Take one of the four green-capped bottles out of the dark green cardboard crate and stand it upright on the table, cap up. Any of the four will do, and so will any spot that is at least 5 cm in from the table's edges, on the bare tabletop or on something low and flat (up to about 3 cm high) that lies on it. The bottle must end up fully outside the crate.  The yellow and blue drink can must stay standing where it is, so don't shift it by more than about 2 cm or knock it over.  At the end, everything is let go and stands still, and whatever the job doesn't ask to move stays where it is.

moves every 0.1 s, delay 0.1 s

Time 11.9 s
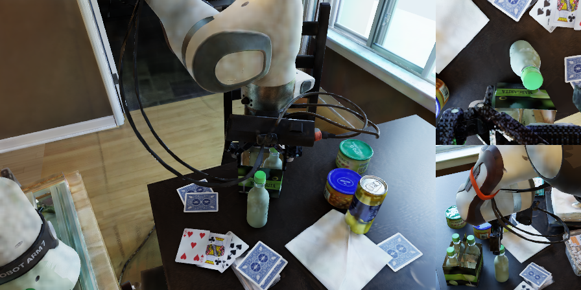C540 R521612364501600501401501515087e438471327

R498475495
R498490494
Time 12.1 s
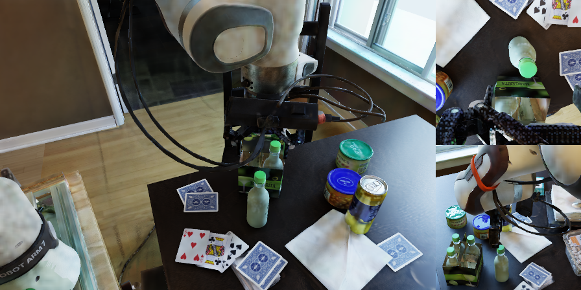C540 R521602364501600503401500515087e432469323

R499499494497500501500
R499502494497500501500
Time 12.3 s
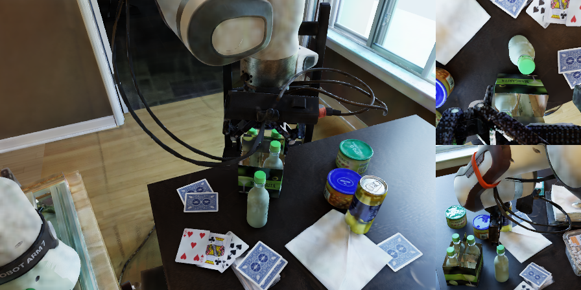C540 R521601364501600503401501515087e431468323

R499502494497500501500
R499502495497500501500
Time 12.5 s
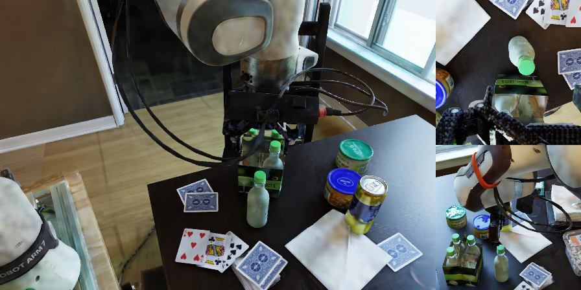C540 R521601364501600502401500515087e431468323

R500501497
hold
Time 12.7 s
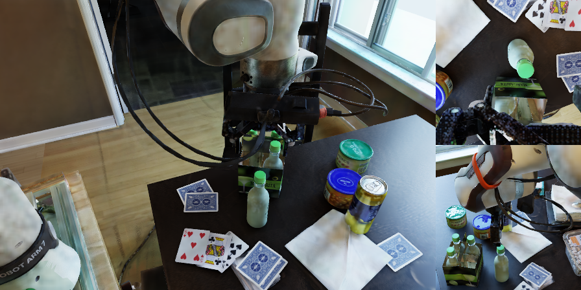C540 R520601363500600501401500514087e431468323

hold
hold
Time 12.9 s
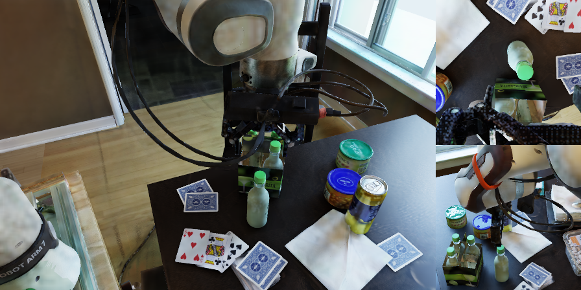C540 R520601362500600500401500514087e431468323

R502500501
R502500501
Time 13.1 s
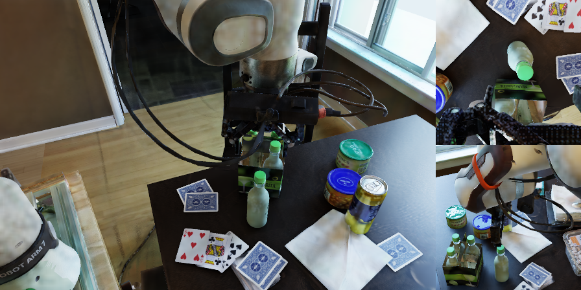C540 R520601362500600500401500515087e431468323

R502500501
hold
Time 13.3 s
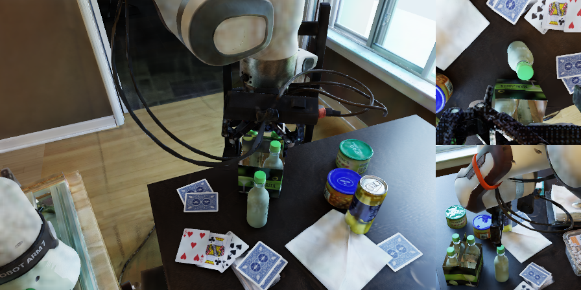C540 R520601362500600500401500515087e431468323

hold
hold
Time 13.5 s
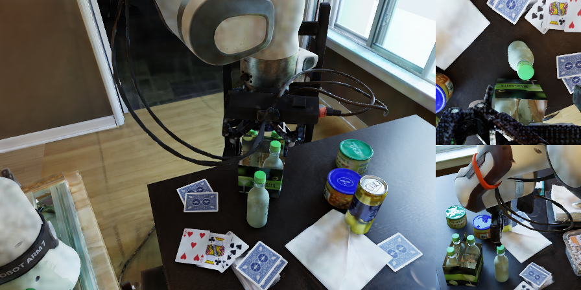C540 R520601363500600500401500515087e431468323

hold
hold
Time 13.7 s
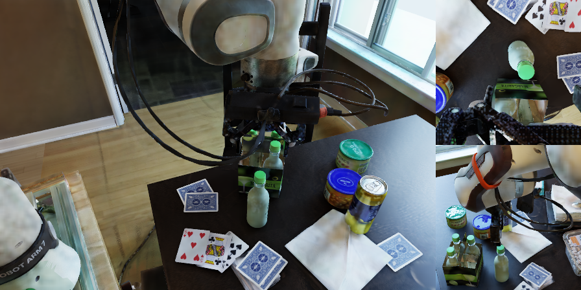C540 R520601363500600500401500515087e431468323

hold
hold
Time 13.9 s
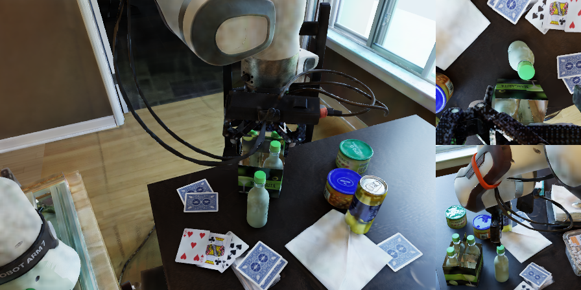C540 R521601363500600500401500515087e431469323

hold
hold
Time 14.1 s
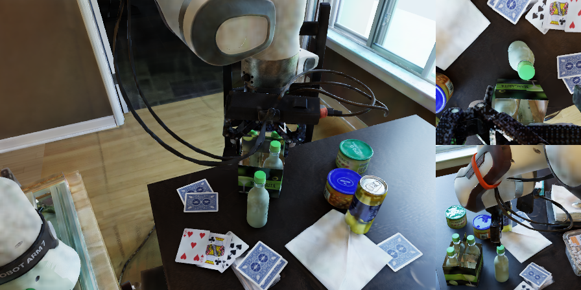C540 R521601363500600500401500515087e431469323

hold
hold
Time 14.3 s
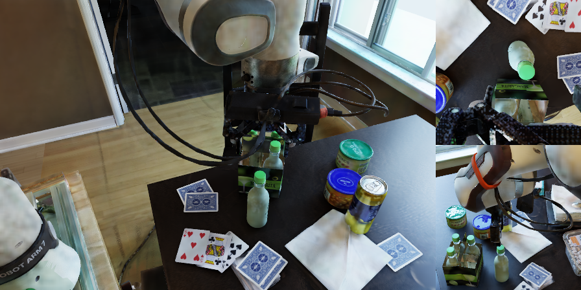C540 R521601363500600500401500515087e431469323

hold
hold
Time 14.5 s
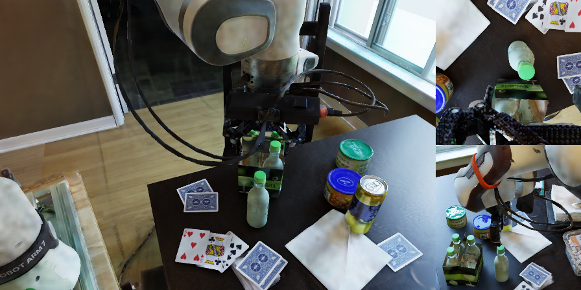C540 R521601363500600500401500515087e431469323

hold
hold
